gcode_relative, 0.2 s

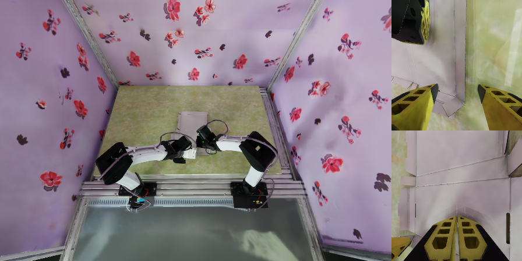R 283 -34 15, 42 36 -83, 1 -92 -39, 0. L 206 59 28, 35 -24 -91, -93 5 -37, 69. Camera -165 -5 951, 50 -1 -87, 0 -100 1

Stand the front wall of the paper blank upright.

T2 G91 G1 X-0.1 Y0.0 Z-0.4 A0.0 B0.0 C0.0 S70.2
